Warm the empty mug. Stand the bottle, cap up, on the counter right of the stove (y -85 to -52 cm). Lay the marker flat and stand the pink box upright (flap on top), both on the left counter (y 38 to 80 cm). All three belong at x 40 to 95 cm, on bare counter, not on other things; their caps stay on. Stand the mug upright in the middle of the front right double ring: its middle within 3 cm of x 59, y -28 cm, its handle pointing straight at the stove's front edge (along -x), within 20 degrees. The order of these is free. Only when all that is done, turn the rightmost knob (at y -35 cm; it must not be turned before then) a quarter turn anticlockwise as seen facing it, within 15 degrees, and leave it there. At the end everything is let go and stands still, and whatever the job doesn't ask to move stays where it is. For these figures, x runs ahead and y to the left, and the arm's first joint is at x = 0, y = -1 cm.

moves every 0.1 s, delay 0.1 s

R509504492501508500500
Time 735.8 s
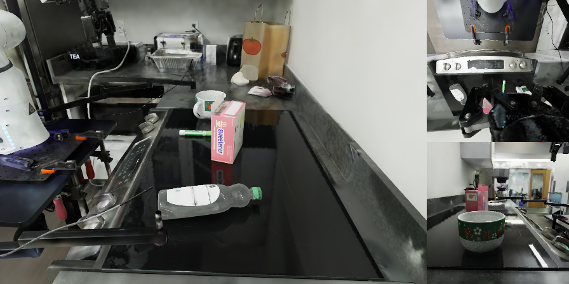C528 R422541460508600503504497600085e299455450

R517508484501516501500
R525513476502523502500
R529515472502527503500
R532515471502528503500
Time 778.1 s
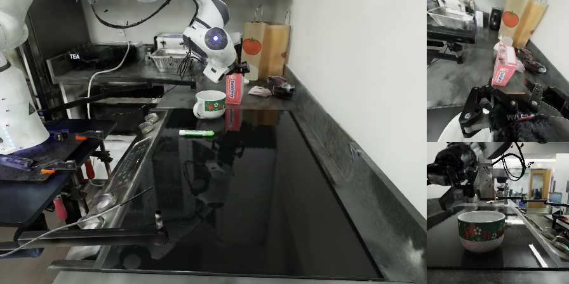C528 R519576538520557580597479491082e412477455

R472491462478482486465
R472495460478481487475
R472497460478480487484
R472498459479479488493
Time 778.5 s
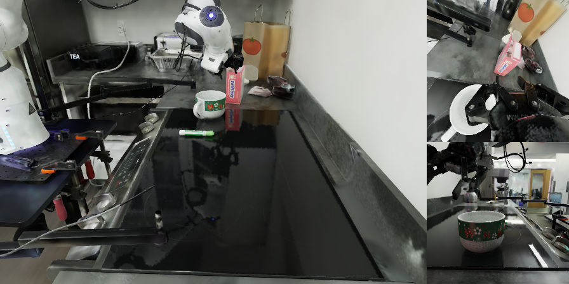C528 R514573526517569570593465511046e405468454

R472499459479479489500
R472500459479478490500
R472500459480477491500
R472501460480476491500
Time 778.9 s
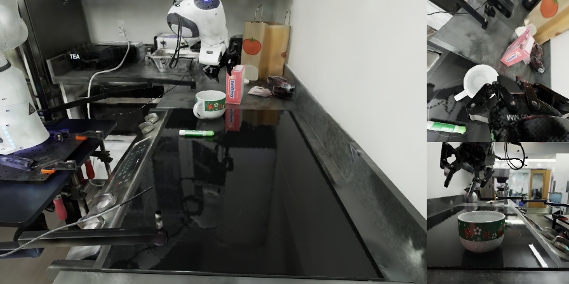C528 R508573513515580558584459535046e399462454

R472502460480476492500
R472503460480476493500
R473505460480475494500
R473506461481474495500
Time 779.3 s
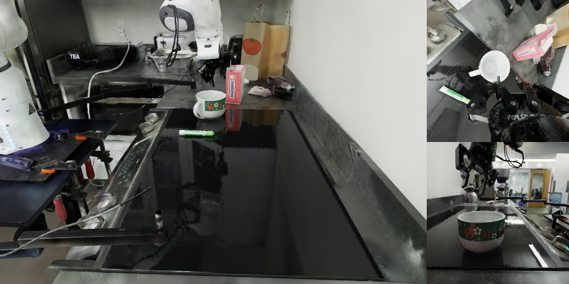C528 R503573501512588545571461558046e394458453

R474508461481474496500
R475510461481474496500
R476512461481474497500
R477514462482473498500
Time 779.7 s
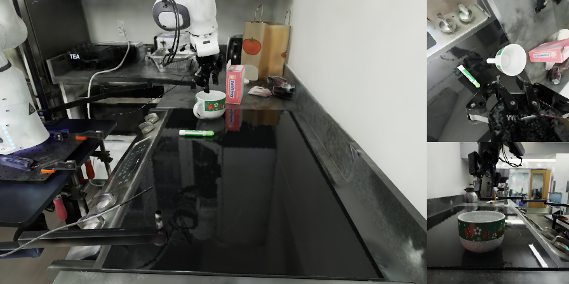C528 R497576489508594532554469578046e390455453

R478515463482473499500
R479516464482473500500
R484512474486480500500
R486511478488481501500
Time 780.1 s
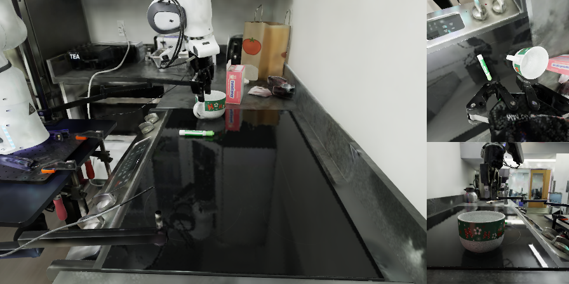C528 R491582478504598518535481592046e389454453

R488510480489482501500
R490510480489483501500
R492508483490485501500
R494507486491487501500
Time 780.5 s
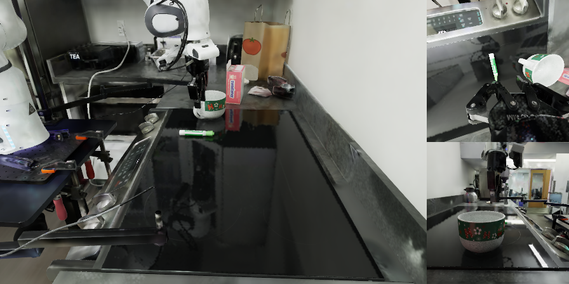C528 R488585473502599511523489597046e389454453

R495505488492488501500
R496505489493489501500
R497505490493489501500
R498505490493490501500
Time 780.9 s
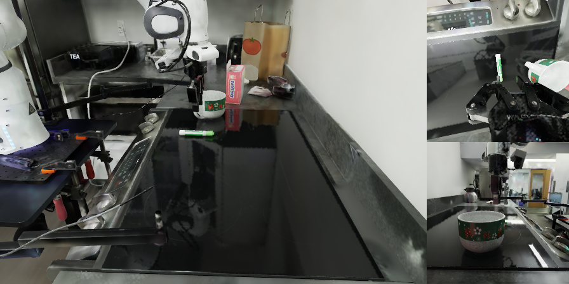C528 R486587470501600506516494598046e389454453

R498505490493490501500
R499505492494490501500
R500504494495492500500
R501503496496494500500
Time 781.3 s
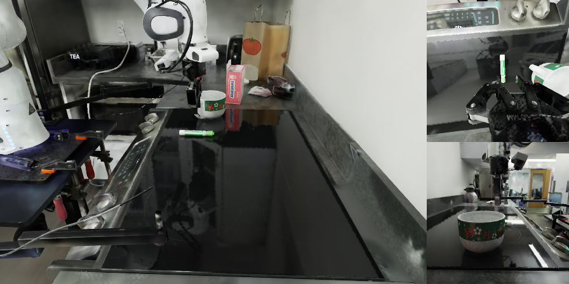C528 R485588468500600503511497599046e389454453

R502502497496495500500
R503501498497495500500
R504500498497495500500
R504500499497495500500
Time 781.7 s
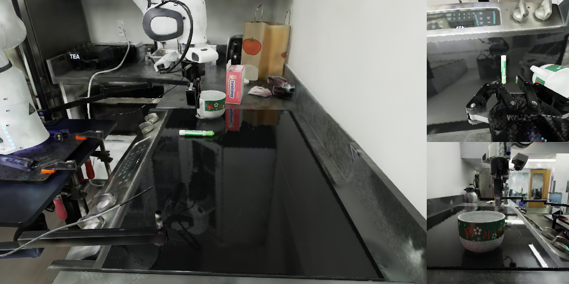C528 R485588468500600502510498599046e389454453

R504500499497496500500
R504500500498497500500
R504500500
R503500500
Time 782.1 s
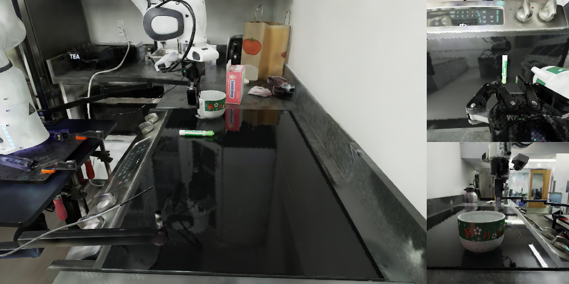C528 R485588467500600500506500600046e389454453

R503501499
R502502500
R501502500
R500502500
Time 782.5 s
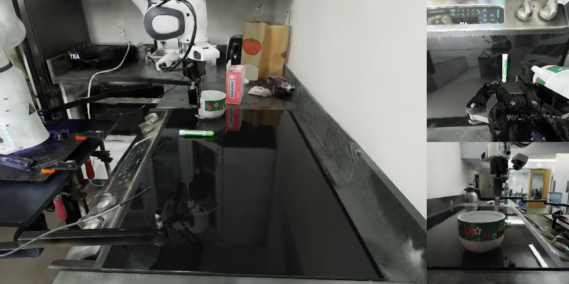C528 R486588467501600500506500600046e389454453

hold
hold
hold
hold
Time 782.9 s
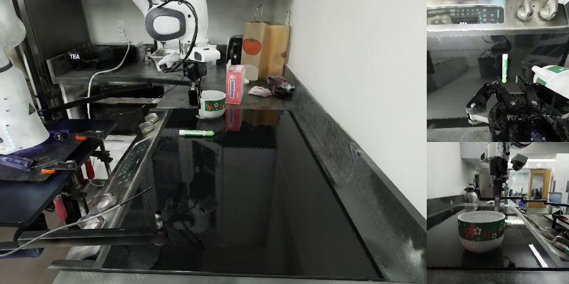C528 R486588467500600500506500600046e390455453

hold
R500515501
R500530501
R501542501
R504550501
R506553499
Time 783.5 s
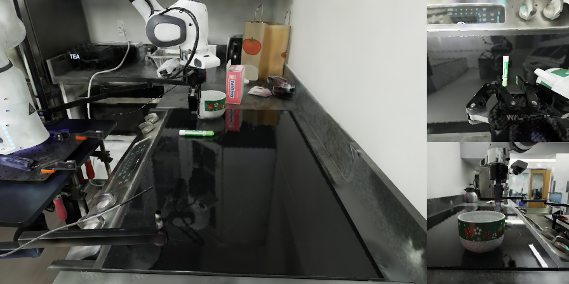C528 R485597467498600500506500600046e394458453

R508541499
R507530501
R506520503
R503510504
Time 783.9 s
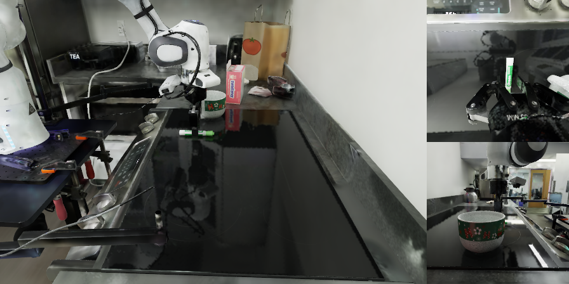C528 R485608467497600500505500600046e401463454

R501504504
R501501503
R502499502500501497500
R501499501500502497500
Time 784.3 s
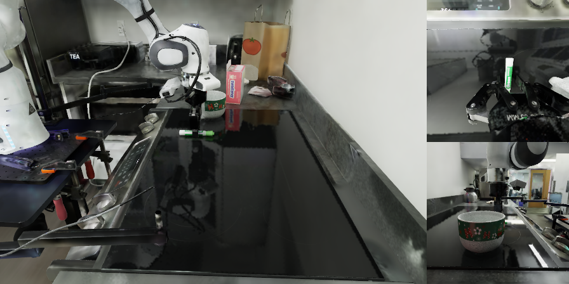C528 R485609468498600500505500600046e402464454

R501499500500502497500
hold
R498500500
R497500501500501500460
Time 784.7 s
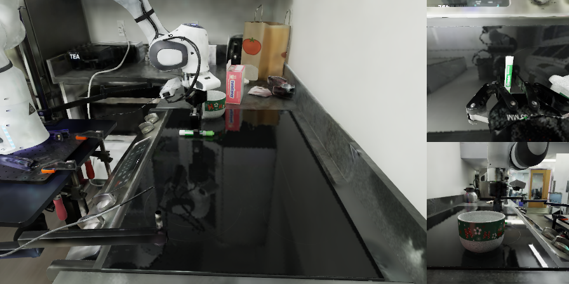C528 R486609468500600500506500600046e402464454

R497499501500501500460
R498498500500500500460
R499498500500500500467
R499498499500500500477
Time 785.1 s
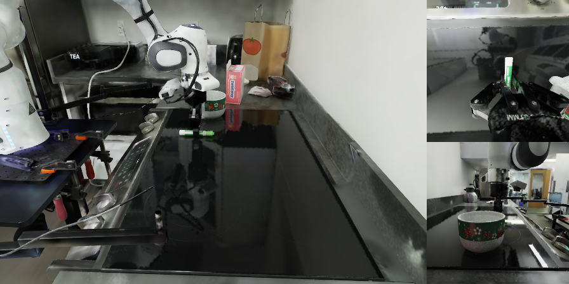C528 R485610468500600500506500600018e402464454

R499498499500500500483
R499490500500500500483
R499482500500500500483
R493468506
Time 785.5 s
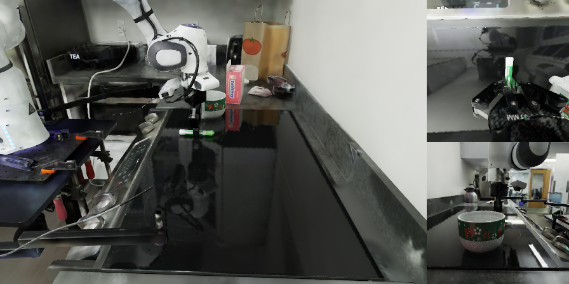C528 R486609468501600500506500600017e400463454

R485457512
R479457516
R476460519
R479474515
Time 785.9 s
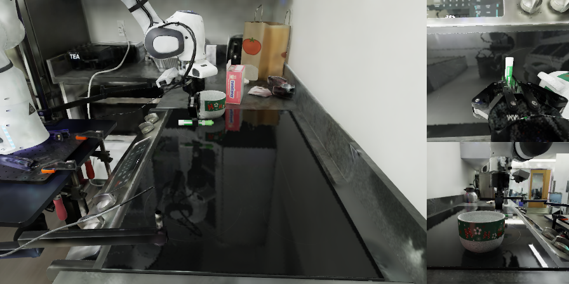C528 R484598471502600499506500600017e394458455

R485486509
R490496504
R494500502501500503490
R495501503501500503490
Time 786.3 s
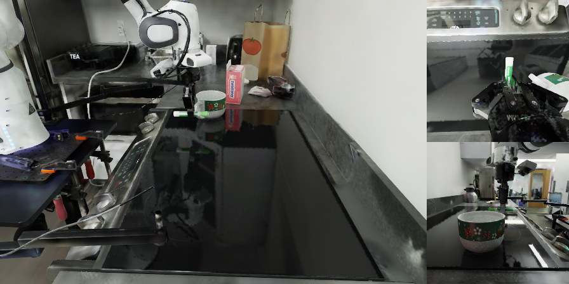C528 R481594472502600499506501600017e389454455

R497501503
R498500503
R500499503
R501499503
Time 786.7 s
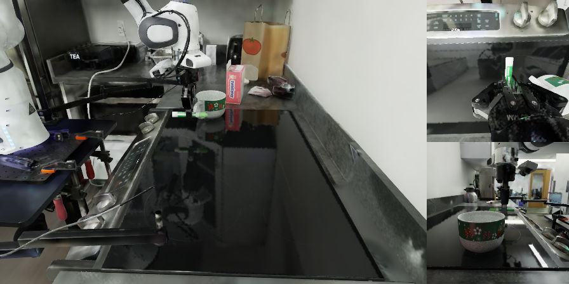C528 R479594473500600499506501600017e389454455

R503499502
R503499501
R503500500
hold
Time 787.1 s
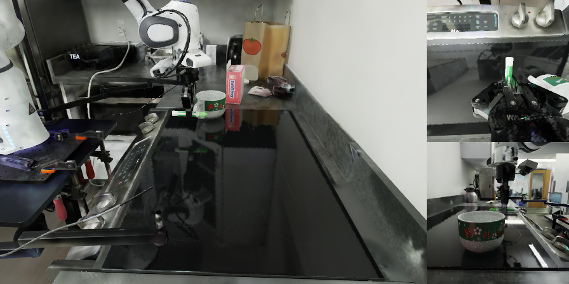C528 R479594473500600500507500600017e389454455

hold
hold
hold
hold
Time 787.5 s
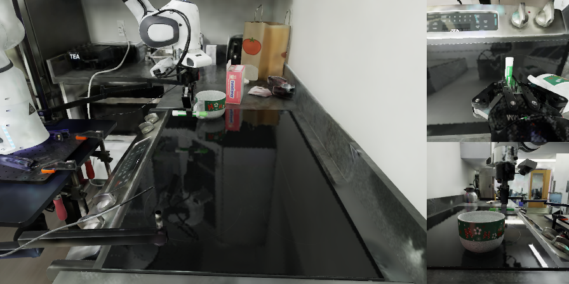C528 R480594473500600500506500600017e389454455

hold
hold
hold
hold
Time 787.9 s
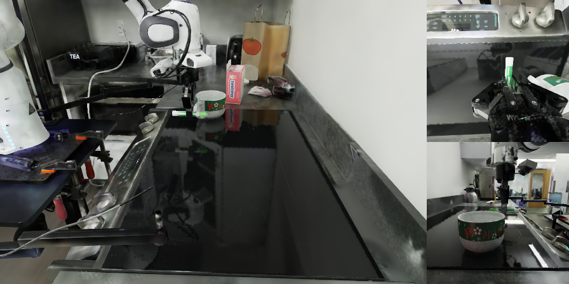C528 R480594473500600500506500600017e390455455

hold
hold
R493490507
R485480514
R473466526
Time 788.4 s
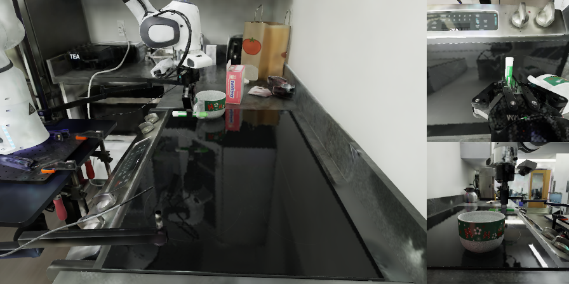C528 R480594474499600500505500600017e388454456

R462453534
R453447543
R448446549499503499490
R452456547498503499490
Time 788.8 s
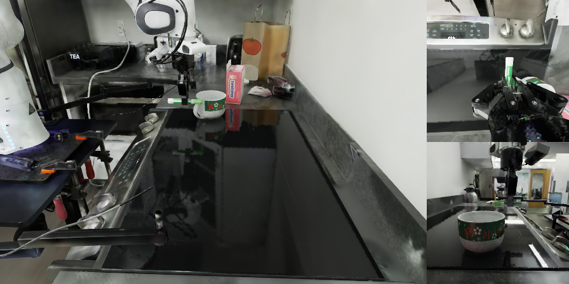C528 R472582487499600502503498600017e380450457

R458467543498503499490
R466479539498503499490
R472488538499504499490
R478496539499504499490
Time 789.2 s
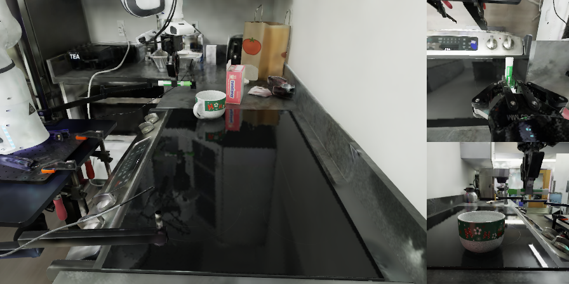C528 R463573502499600501503499600017e371446460

R482501541499504500490
R488506542499503500490
R494511544499503499490
R501517544498503499490
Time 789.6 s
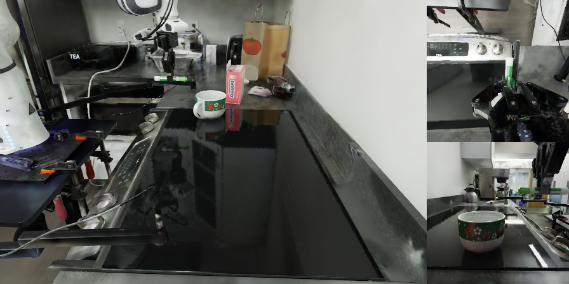C528 R458574515499600502504498600017e372446462

R506522544498503499490
R511527543498502498490
R514530542498502498490
R518532541498502498490
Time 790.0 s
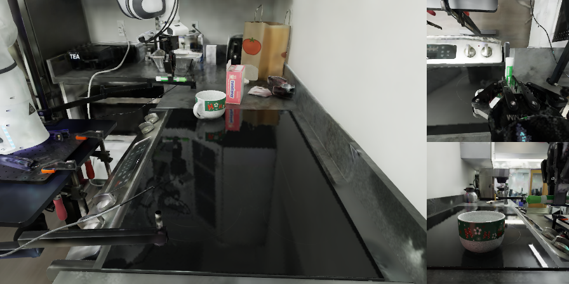C528 R458580527498600502504498600017e378450467

R520532541498502497490
R522532541498502497490
R519526532498502497490
R520526532498502497490
